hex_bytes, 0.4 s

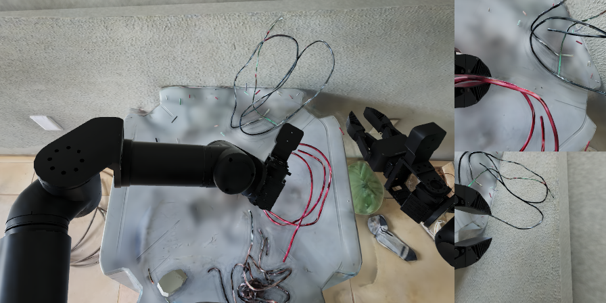R 319 616 365, -26 28 92, 96 0 27, 35. L 104 771 288, 7 89 45, 88 16 -45, 7. Camera 848, 1 91 40, 100 -1 0

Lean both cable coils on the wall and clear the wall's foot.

8008008008008008009DD95C6CB7437A889E9AEFFF
